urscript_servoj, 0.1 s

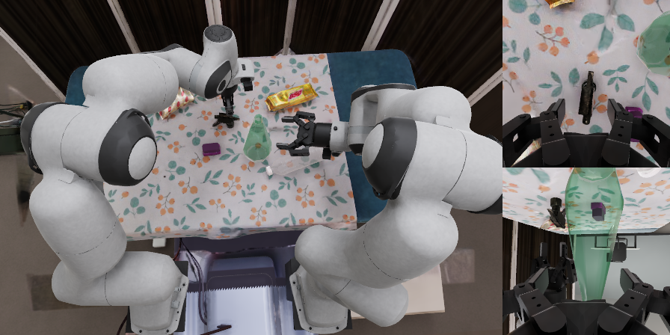R joints -40 13 23 -147 79 107 -23, 434 -142 174, 23 94 -25, -97 23 -2, 85. L joints -1 24 -21 -115 12 137 9, 564 28 135, 0 -1 -100, -99 -13 0, 51. Camera -31 -43 1077, 36 0 -93, -2 -100 -1
servoj([-0.6923, 0.2294, 0.4101, -2.5580, 1.3841, 1.8694, -0.4064]) # right
rq_move(1) # right
servoj([-0.0150, 0.4131, -0.3679, -2.0077, 0.2011, 2.3882, 0.1495]) # left
rq_move(102) # left

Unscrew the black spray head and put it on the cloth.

servoj([-0.7114, 0.1809, 0.4067, -2.5896, 1.3539, 1.8408, -0.3807]) # right
rq_move(0) # right
servoj([-0.0133, 0.3893, -0.3680, -2.0273, 0.1940, 2.3841, 0.1544]) # left
rq_move(101) # left
